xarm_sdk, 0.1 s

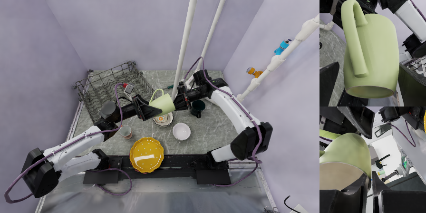R 199 -64 311, -17 94 -31, -21 -34 -92, 6. L 187 2 328, 33 -93 18, -66 -9 75, 89. Camera -123 6 855, 52 -2 -86, -1 -100 2
right.set_servo_cartesian([198.7, -64.2, 311.3, -108.8, 14.8, 5.2])
right.set_gripper_position(54)
left.set_servo_cartesian([187.3, 2.0, 327.8, 76.6, -39.9, 28.0])
left.set_gripper_position(850)

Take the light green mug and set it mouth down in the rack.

right.set_servo_cartesian([198.6, -64.2, 311.3, -108.7, 14.8, 5.2])
right.set_gripper_position(0)
left.set_servo_cartesian([190.5, 2.0, 341.1, 74.0, -40.5, 30.4])
